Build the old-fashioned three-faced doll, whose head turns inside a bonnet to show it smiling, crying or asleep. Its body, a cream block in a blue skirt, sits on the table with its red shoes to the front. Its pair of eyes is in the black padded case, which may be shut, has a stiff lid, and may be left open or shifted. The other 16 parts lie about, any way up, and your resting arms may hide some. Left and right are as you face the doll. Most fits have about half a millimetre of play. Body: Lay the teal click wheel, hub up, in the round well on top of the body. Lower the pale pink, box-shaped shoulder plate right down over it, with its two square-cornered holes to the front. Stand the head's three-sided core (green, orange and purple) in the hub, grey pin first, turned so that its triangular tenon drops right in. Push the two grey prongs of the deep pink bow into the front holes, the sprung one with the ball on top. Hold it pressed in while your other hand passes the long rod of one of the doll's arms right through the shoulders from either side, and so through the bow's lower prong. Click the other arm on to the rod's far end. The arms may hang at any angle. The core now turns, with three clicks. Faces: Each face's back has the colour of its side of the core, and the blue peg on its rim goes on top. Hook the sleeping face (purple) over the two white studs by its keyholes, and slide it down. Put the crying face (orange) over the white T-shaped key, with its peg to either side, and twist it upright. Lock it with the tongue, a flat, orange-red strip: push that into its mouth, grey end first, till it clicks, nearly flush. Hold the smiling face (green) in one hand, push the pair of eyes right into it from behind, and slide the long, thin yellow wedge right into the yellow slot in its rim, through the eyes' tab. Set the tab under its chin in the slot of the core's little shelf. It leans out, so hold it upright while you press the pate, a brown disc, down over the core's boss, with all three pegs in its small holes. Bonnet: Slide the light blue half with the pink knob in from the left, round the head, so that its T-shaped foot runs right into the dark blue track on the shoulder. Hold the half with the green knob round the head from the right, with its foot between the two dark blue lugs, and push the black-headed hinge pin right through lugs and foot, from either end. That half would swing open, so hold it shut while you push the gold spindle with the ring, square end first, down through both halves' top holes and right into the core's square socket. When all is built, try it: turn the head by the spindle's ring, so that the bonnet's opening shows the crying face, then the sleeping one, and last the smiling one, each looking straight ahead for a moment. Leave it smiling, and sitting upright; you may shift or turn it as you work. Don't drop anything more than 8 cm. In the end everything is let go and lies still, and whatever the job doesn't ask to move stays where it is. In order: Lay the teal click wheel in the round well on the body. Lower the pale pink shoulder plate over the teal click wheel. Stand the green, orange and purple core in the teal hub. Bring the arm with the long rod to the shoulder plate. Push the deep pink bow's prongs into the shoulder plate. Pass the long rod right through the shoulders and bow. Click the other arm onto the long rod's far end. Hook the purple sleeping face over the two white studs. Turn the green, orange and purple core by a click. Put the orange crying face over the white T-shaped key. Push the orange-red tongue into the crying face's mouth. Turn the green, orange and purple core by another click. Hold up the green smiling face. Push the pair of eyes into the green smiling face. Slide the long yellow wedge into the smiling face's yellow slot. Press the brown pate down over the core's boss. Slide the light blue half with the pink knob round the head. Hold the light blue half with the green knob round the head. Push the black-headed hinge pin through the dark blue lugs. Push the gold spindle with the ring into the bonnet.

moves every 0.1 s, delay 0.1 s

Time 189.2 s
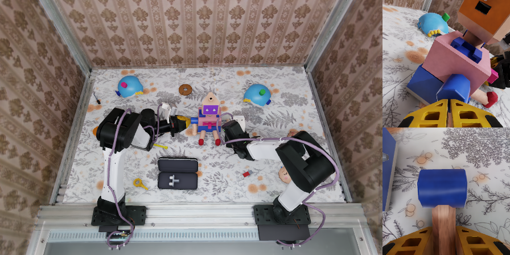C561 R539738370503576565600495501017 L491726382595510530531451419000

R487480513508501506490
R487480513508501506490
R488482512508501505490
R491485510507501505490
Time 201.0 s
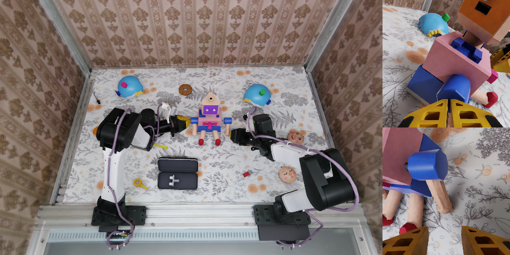C561 R538729366450568554586546522029 L491726382595510530531451419000

R491487505520476522500
R492484506522476521500
R493481507523476521500
R494480509525476520471
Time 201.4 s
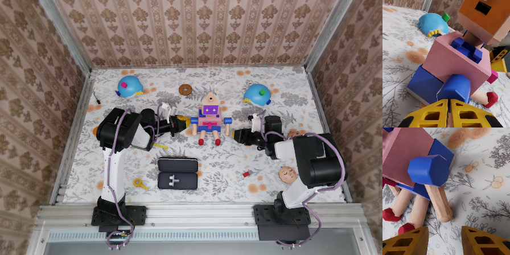C561 R539732369431551551571558539029 L491726382595510530531451419000

R494479511526476519471
R495476516526478517489
R496473517526480514500
R497474513523483511500
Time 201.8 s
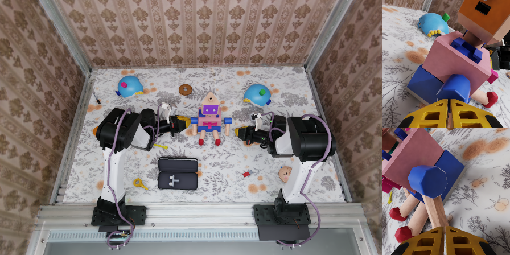C561 R539733374416531544553562557000 L491726382595510530531451419000

R497479507519485508500
R496483503515487506500
R495487502513489505500
R495490502511490505500
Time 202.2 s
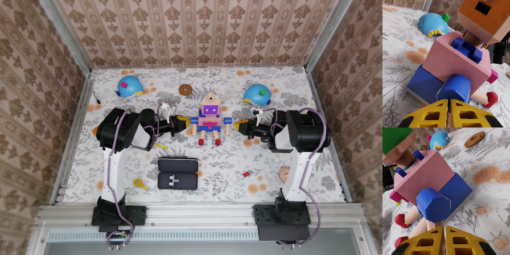C561 R538729379410519539542556571000 L491726382595510530531451419000

R495492503510491504500
R496492502508492504500
R497491499506493503500
R497493496504495503500
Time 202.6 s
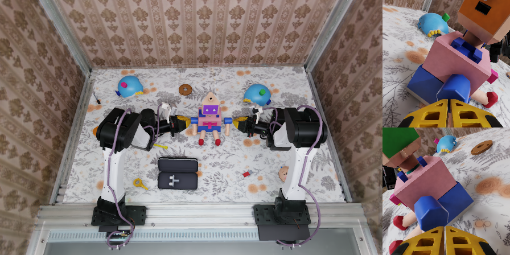C561 R537728382407513535537551578000 L491726382595510530531451419000

R498495494502496502500
R498496494501496502500
R498496494501496502500
R499497495500497502500
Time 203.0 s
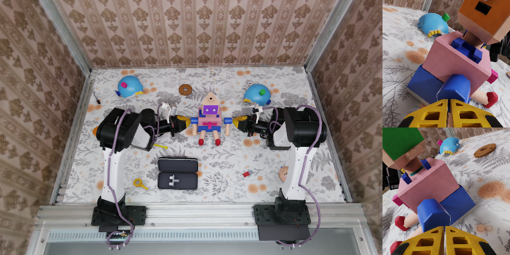C561 R537727381406512533535550579000 L491726382595510530531451419000

R499498497
R500500498
hold
hold
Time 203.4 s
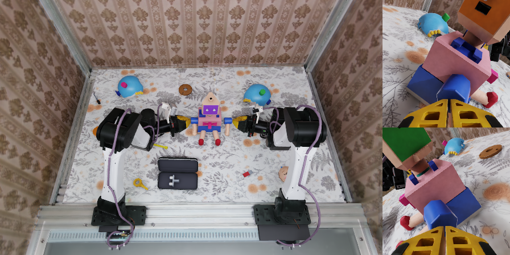C561 R536726380405510531532550581000 L491726382595510530531451419000

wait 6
R498501500 L501500499
R496502500 L502500498
R493501500 L503499498500502500500
R491501500 L503499497
R490500501 L503499497
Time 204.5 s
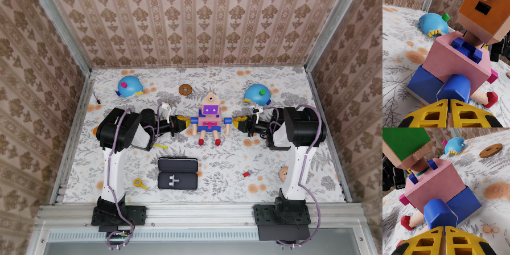C561 R536727380405510531532551580000 L491726382595510530531451419000

R487500500 L503499497
R486501500501500499500 L503499497
R486501500 L503499497
R486501499 L503499497
